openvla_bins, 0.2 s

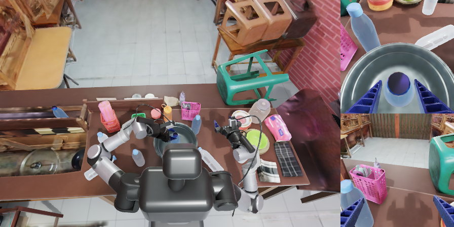R 341 37 1220, -27 -66 70, 96 -25 13, 103. L 30 138 1223, 78 20 59, 18 84 -52, 51. Camera 1339, -2 -52 -85

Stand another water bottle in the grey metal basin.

128 128 128 128 128 128 255 128 127 128 128 128 128 128
